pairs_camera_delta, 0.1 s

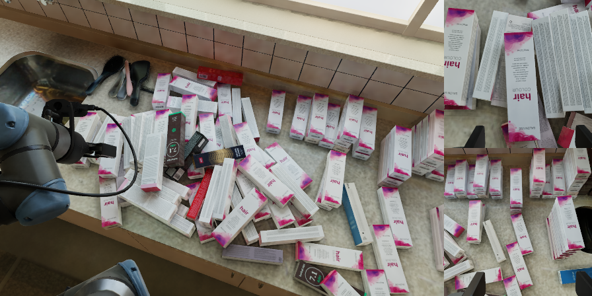R 431 111 363, 16 6 99, 94 29 -17, 88. L -327 16 742, 7 15 99, 100 1 -8, 88. Camera 791, 1 -50 -87

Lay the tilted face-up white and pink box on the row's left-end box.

L: position x=+0 y=+31 z=+24 rotation rx=-1.2 ry=-1.2 rz=-2.4
